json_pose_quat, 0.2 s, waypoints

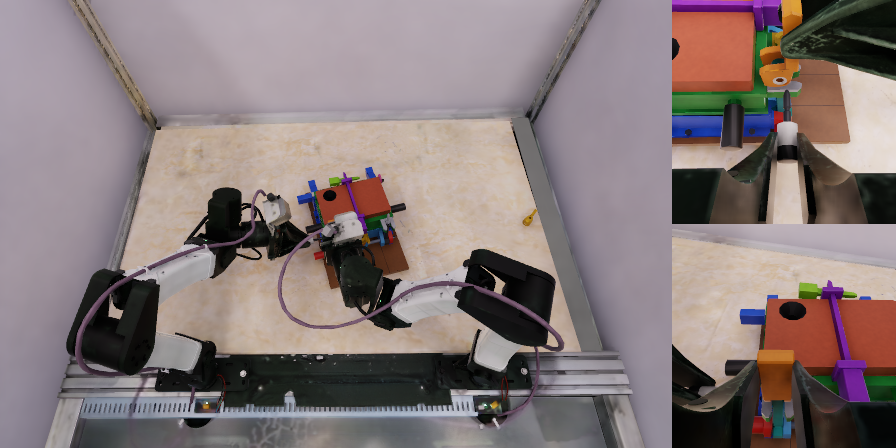R 281 11 166, 97 26 -1, 26 -97 1, 23. L 270 77 123, 20 -94 -26, -97 -22 6, 15. Camera -159 -17 945, 49 3 -87, 0 -100 -3
{"right": {"position": [0.281, 0.011, 0.166], "rotation": [0.087, -0.706, -0.095, -0.697], "gripper": 0.023}, "left": {"position": [0.270, 0.077, 0.123], "rotation": [0.398, 0.634, -0.479, 0.459], "gripper": 0.015}}

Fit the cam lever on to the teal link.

{"right": {"gripper": 0.000}, "left": {"position": [0.280, 0.069, 0.127], "rotation": [0.393, 0.635, -0.476, 0.465], "gripper": 0.000}}
